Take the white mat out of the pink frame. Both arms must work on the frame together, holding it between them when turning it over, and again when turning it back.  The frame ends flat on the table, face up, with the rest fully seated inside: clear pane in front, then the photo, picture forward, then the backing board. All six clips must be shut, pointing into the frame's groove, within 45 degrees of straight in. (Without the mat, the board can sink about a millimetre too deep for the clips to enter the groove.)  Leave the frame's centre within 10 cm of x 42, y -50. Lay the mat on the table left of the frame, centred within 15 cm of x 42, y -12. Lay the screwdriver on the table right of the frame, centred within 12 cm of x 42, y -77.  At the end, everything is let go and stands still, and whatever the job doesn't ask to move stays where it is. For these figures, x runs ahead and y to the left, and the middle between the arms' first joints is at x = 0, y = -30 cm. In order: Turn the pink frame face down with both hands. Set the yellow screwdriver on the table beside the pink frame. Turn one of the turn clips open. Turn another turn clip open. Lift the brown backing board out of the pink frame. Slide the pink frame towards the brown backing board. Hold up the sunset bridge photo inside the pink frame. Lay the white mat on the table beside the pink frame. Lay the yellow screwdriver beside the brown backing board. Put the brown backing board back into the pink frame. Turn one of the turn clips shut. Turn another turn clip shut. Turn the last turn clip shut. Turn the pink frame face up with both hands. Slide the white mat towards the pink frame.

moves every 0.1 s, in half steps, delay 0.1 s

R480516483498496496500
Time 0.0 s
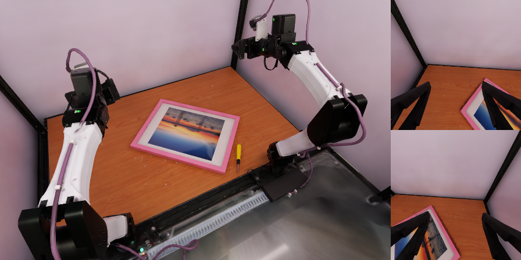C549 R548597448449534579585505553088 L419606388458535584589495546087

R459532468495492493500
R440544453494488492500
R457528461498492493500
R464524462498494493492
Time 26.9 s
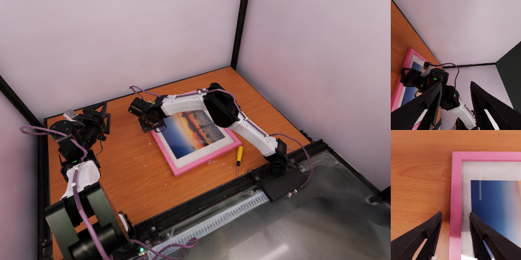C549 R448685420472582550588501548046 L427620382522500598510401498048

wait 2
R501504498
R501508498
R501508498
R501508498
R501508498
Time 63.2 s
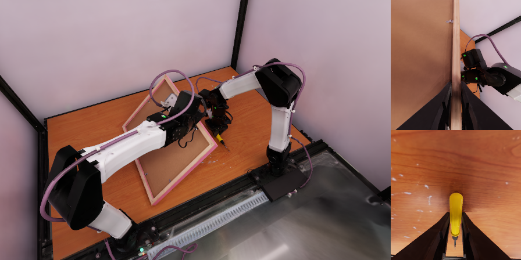C549 R528689407502600497589499545018 L500634388516557581567434533015

hold
hold
hold
R498502499500502503519
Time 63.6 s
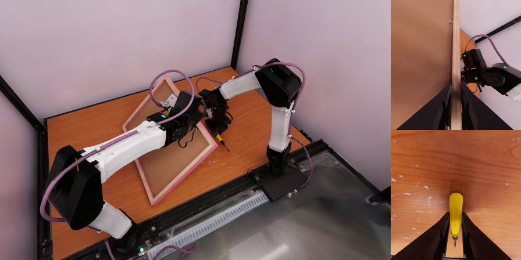C549 R528689407502600498589500545018 L500634388516557581567434533015

R498500499500502503519
R497500500500502503517
R497498500
R496496499
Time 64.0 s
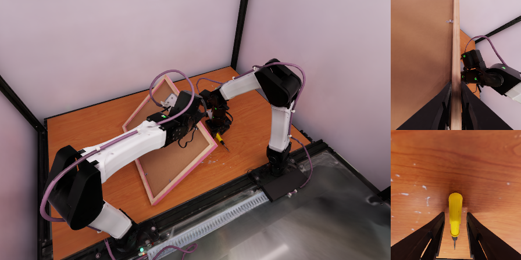C549 R529690407501600498589500545036 L500634388516557581567434533015

R496496499
R497466500
R497436500
R497432503
R495420527506494505500
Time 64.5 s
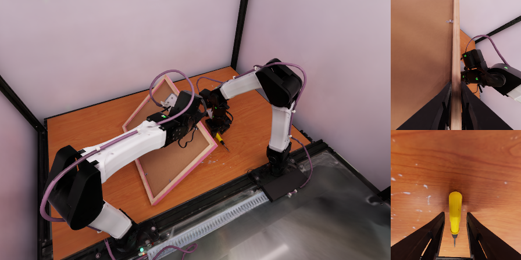C549 R529687408501600498589500545036 L500634388516557581567434533015

R501422545509488508500
R507436545508486506500
R508440559512480510495
R506444568517474511495
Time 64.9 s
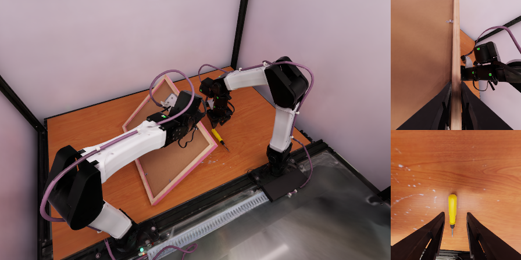C549 R529679414497600502589502546035 L500634388516557581567434533015

R504444579520472514500
R500442587521470515500 L519522508494500510490
R496440588523468516500 L536546517490500521490
R494438591524466518500 L552566525486500530490
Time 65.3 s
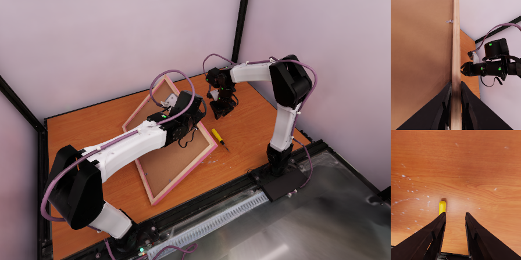C549 R532673424493599507584502554032 L501635389515558580568435534015

R487450568520472517500 L540552518489502522490
R486454569520472517492 L534552515489502522490
R486454572520470517492 L534554515489502522490
R485448589523468519495 L544566522488500527490
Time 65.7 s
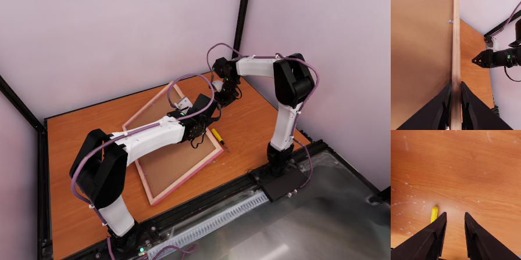C549 R533668434485598514578503563027 L507645391507565576576447538015

R485458577520476517500 L535552514489500522490
R487464575518474515500 L531554510489502522490
R486464572518472515500 L528554510489500522490
R485456587521468518500 L532566514487500525490
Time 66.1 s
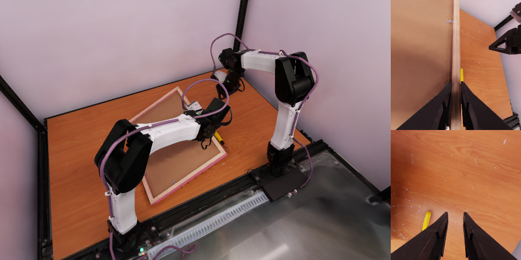C549 R534663445478595519572503570024 L512655394498570572582460541015

R486462572518474515500 L526556509489500522490
R484472547514482512500 L523560504489502522490
R479484522509486508500 L519562503489502522490
R476486513506488505500 L522574508487500528490
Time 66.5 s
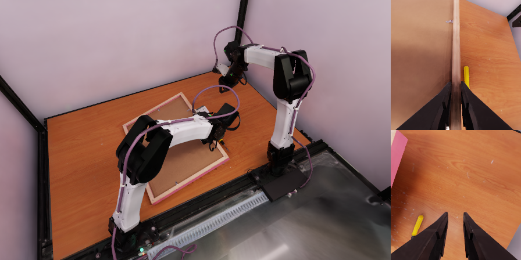C549 R536659453472593523566502575024 L516666396490573567586473543015

R478488513506490505500 L517560504489500522490
R478488513506492505500 L512558502489500522490
R481490510505494504500 L508546499491500516490
R485492508505496504500 L509544502491500516490
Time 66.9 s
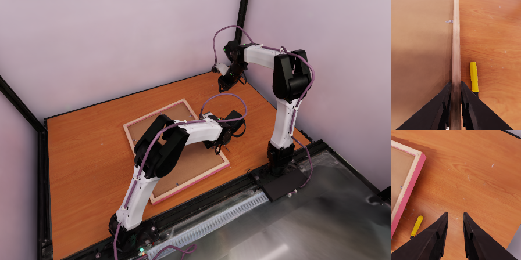C549 R534658454470592523564501577024 L518677397481575563589486544015

R489494504 L507546498490500518490
R496498502 L505540497491502516490
L505526497494502510490
L504520495495502509490
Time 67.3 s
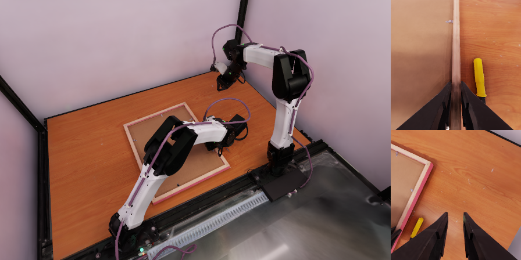C549 R533657455468591524562501578024 L519684398475576560590495544015

L503516497495500509490
L503520497495500509490
L504520495495500509490
L502520494495502509490
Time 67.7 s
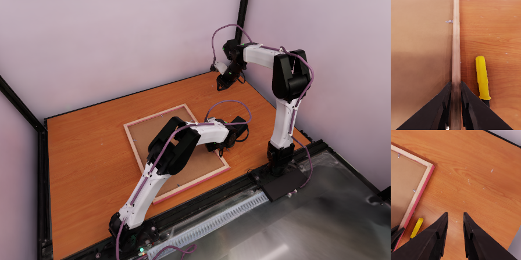C549 R533657455468591525562501578024 L519687398472576559590498544015

L502520494495502509490
L501520493495502509490
L499518492495502509490
L498520490495502509490
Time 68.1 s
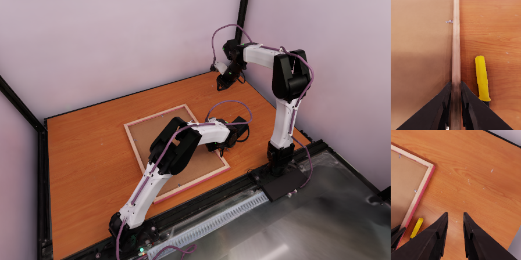C549 R533657455468591525562501578024 L519687399472576559589499545015

L498520490495502509490
L498520490495502509490
L498518490495502509490
L496518489495502509490
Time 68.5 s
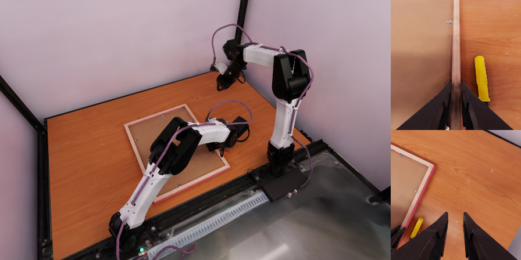C549 R533657455468591525562501578024 L519687399471576559589499545015

L496518489495502506490
L496518489495502506490
L496518489493502505490
L496518489493502505490
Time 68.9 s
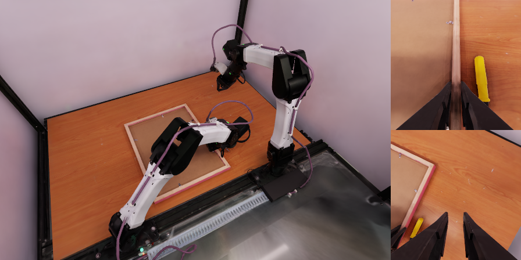C549 R533658455468591524562501578024 L519687399470575559589500545015

L496516489493502505490
L496518489495502503490
L496518489495502503514
L496518489495502503512
L496518489495502503511
L493516489492502501500
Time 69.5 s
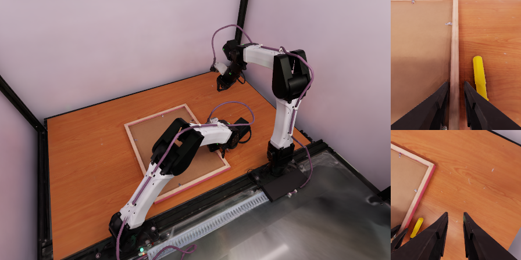C549 R533658455468592524562501578024 L520687399470573561589500545026

L493516489488502498500
L492516488487502500500
R472506492498504499500 L492500491490500499500
R443514486498508499500 L493486489490500499500
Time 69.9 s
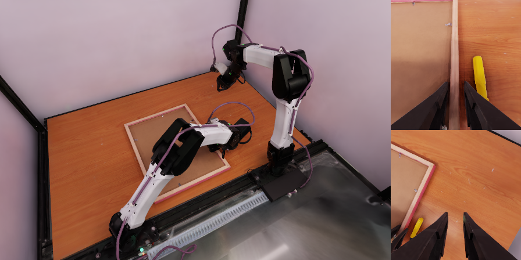C549 R533658455468592524562501578024 L520687399469573561590501544026

R419522482497512497500 L495472491490500499500
R435520487498512499500 L495472491490500499500
R440530494497516497500 L495456493494500498500
R439532501497520497500 L498440499
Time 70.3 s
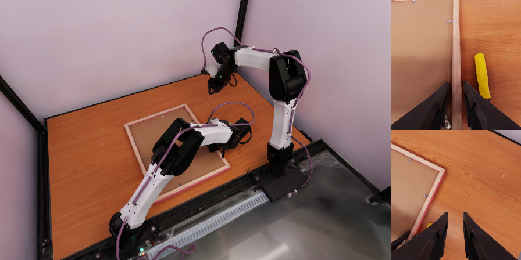C549 R521658450468592524562502578024 L520687397469575558590504544026

R426538498497522495500 L500426503
R435528500498518496500 L500424506502498494500
R429520503501518498500 L486424488498498490500
R431514507503520500500 L472428468492498485500
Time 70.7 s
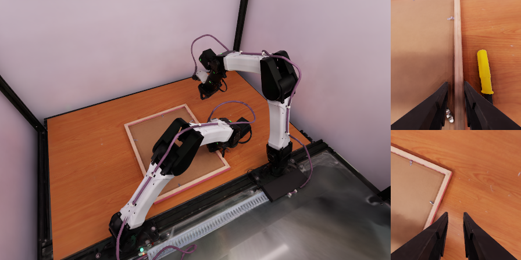C549 R512664446472593522566502575024 L519686396468578554590507543026

R418516507503522500500 L457428448487496481500
R432518506503518500500 L467428459491496482500
R430522499501518498500 L467432459490496481500
R431522502501520498500 L462442458488494480500
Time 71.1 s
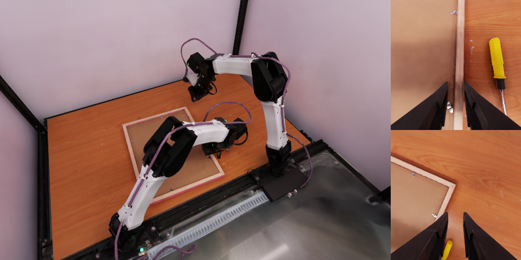C549 R501666444473593524571502571024 L515684387472584546591508541026

R418522502501522498500 L451450446484494479500
R436520498500516497500 L466444466493494481500
R440526491497518495500 L470442467494494476500
R444528492498520493500 L470446464492494475500
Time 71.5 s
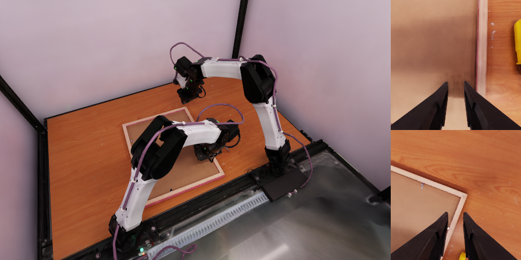C549 R490668443473593526574503567024 L509684377475590535591510540026

R428530492498522493500 L457454448487494476500
R447530489496516492500 L470450470494494479500
R446532483495516491500 L473452470492494478500
R449532486496518489500 L472456461490496478500
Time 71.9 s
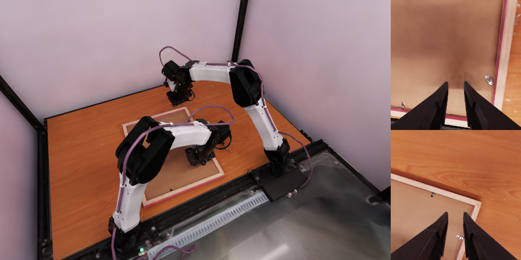C549 R478671440475593527578503563024 L503683368480595525591508541026

R432532487498522490500 L458462444484496479500
R452532486498516490500 L468458463493496481500
R463548479495518488500 L470458461491498479500
R474554484496520486500 L469464459488498480500
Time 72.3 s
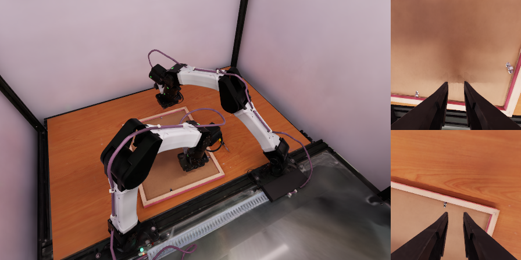C549 R467674438476593527581504558024 L497682359485598515590507542026

R468552494497522487500 L462468449485498480500
R481550492497520487500 L471466463491498482500
R499540489497514487500 L479474472493498484500
R518526491497510487500 L485484480496498486500
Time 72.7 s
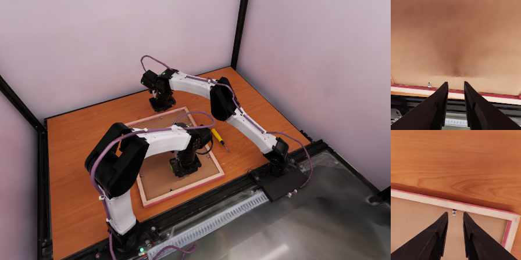C549 R460679437479594527585504553024 L492681351491599505590506542026

R517512501501508490500 L483492483497498487500
R515510504501506493500 L486490488500498487500
R515510504501506493500 L494484498504498485500
R512510505502506494500 L499480507509498486500
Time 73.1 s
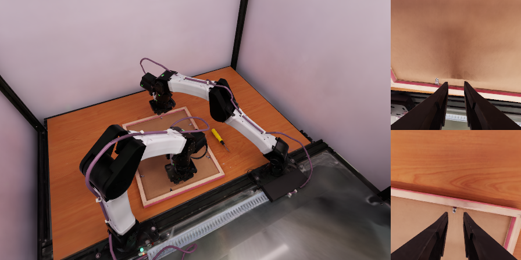C549 R461680436481595527586503551024 L488684345492600497590509542026

R509510505502504494500 L501480511509498486500
R507508504 L499482510509498486500
R506508502 L499482510509498486500
R502508501 L500480513510498488500
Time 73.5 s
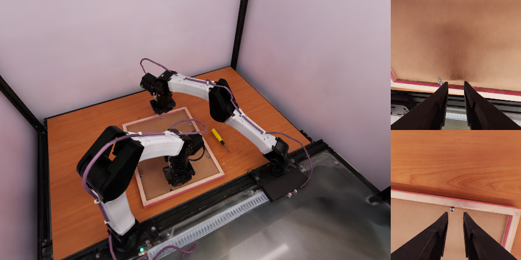C549 R462681437484595528587500549024 L487685343494600494590508542026

R500504500 L504476517512498489500
L508474522513498490500
L506474524513498490500
L506474524513498490500
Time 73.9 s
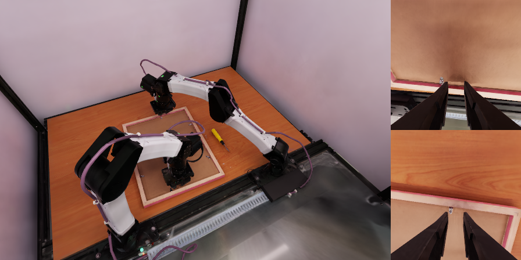C549 R462682437485595528587500549024 L486686342494600493591508542026

L506474524513498490500
L506476521512498492500
L504484514508498494500
L502494507
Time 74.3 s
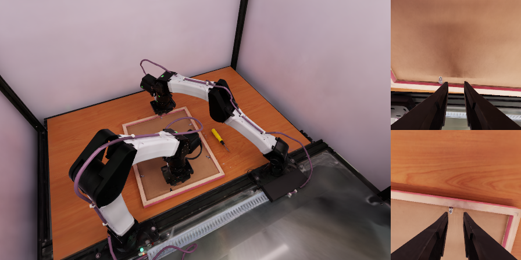C549 R462682437485595528587500549024 L487683344498600498590503542026

L502500504
hold
hold
hold
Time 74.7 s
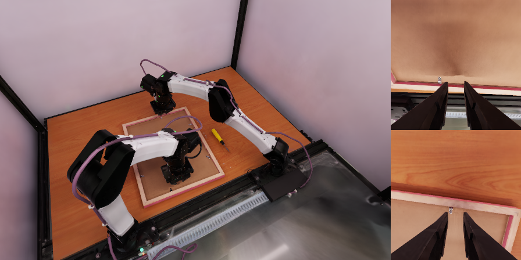C549 R462682437485595528587500549024 L487683344499600499590501543026

hold
R497498495500504500500 L488500493499504502500
R495498491 L478500486499506502500
R495498488500508500500 L471500481499508502500
R497506485498508499500 L470500480500508500500
R499510483498508496500 L476500482500508500500
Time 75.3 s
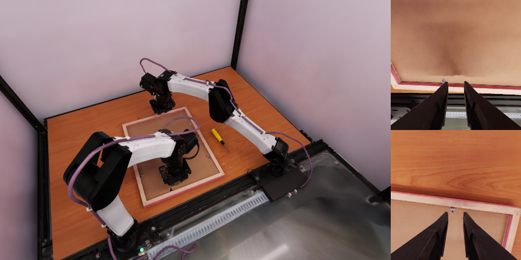C549 R461680436484594529588501547024 L484683343499600499591501541026

R502512486498506496500 L477502484499506502500
R502510488498506496500 L480504486499506502500
R506512487500506494500 L480504486499506502500
R506510487500506494500 L480504486499506502500
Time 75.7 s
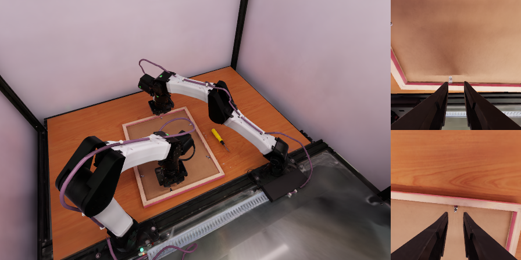C549 R461680435484594529589502545024 L481682341499600499592501538026

R503510490501504496500 L486502488
R505510491 L491502492
R505510494 L495502493
R507510495 L495502493
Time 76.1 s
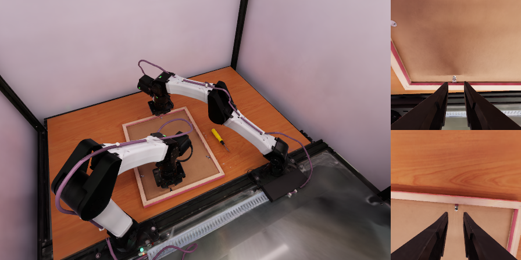C549 R460680434484594529590501544024 L480682340499600500593501537026

R507510495 L495504493
R505510494 L495504493
R504508495 L494502495
L497500497
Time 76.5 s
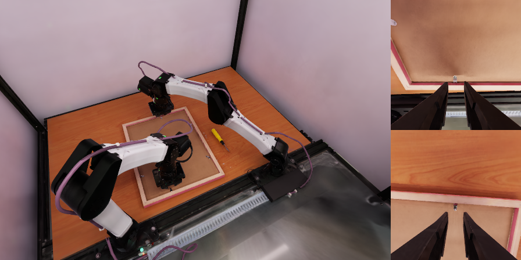C549 R461681434486595529590500543024 L480683340499600499593501536026

hold
hold
R497494503
R497494503
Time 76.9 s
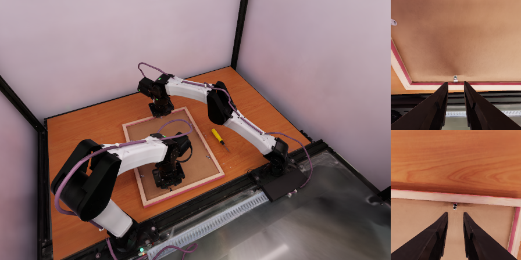C549 R461682433487595529590499543024 L479683340499600499593501536026

R497494503
R497494503
R496494502
R499494502
R496494502
R497494503
R497494503
R499494502
R499494502
R499494502
R499494502
R499494502
R499494502
R493500505500504503500 L500510500
R491504508500508503500 L498518499500498500500
R489508509500510503500 L498524499
R499530504498510496500 L502524501
R517560496493506486500 L505524507
R523570491493504484500 L506526508
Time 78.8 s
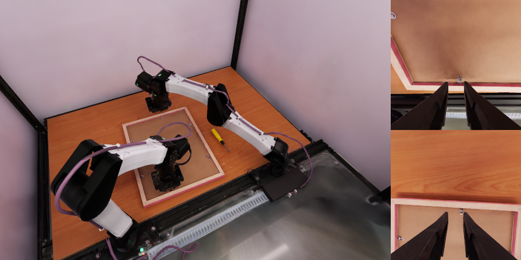C549 R457677436480592533591505540024 L478685338498600498593503536026

R523564491493502486500 L505528507
R519554493493502489500 L505524507
R507518498 L506518508
R497494503 L506512508
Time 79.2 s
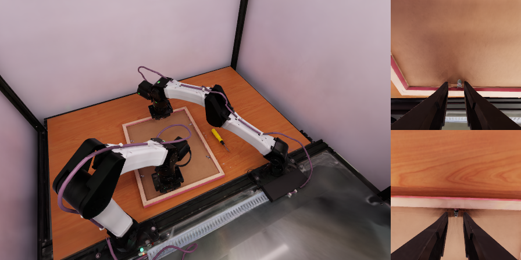C549 R460687434488595529592500539024 L478687338498600498593502536026

R500494500 L505510507
R503496500 L503510505
R503496500 L505510504
R503496500 L503508503
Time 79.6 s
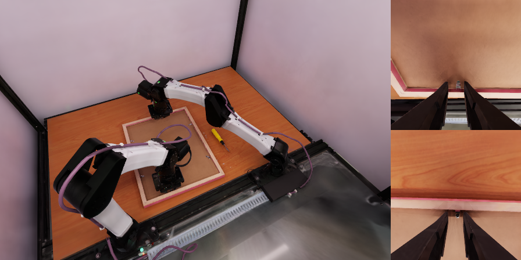C549 R459687435487594530592501539024 L479688338499600499593502536026

R503496500 L502506501
R503496500 L503506503
R504496498 L502506501
R504496498 L502506501
R501498498 L503506503
L502506501
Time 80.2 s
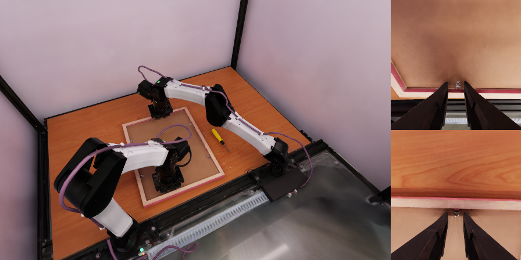C549 R460686434487595530592500539024 L479688338499600499593502536026

L502506501
L502506501
R498502499500500500476 L503506503500498500474
R498502499500500500476 L503506503500498500474
